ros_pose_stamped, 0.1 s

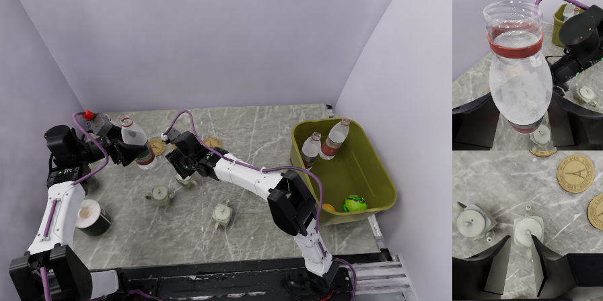R 379 123 137, 49 55 -67, 74 -68 -2, 30. L 370 224 318, 52 -85 -6, -85 -52 2, 60. Camera -124 -5 955, 57 -4 -82, -6 -100 0
right_pose: {position: {x: 0.3794, y: 0.1228, z: 0.1366}, orientation: {x: -0.839, y: -0.364, z: -0.367, w: 0.170}}
right_gripper: {position: 0.0303}
left_pose: {position: {x: 0.3698, y: 0.2237, z: 0.3181}, orientation: {x: 0.638, y: -0.352, z: 0.593, w: 0.342}}
left_gripper: {position: 0.0597}

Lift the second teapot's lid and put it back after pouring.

right_pose: {position: {x: 0.3901, y: 0.1231, z: 0.1265}, orientation: {x: -0.835, y: -0.366, z: -0.375, w: 0.164}}
right_gripper: {position: 0.0296}
left_pose: {position: {x: 0.3697, y: 0.2236, z: 0.3181}, orientation: {x: 0.638, y: -0.351, z: 0.593, w: 0.342}}
left_gripper: {position: 0.0549}
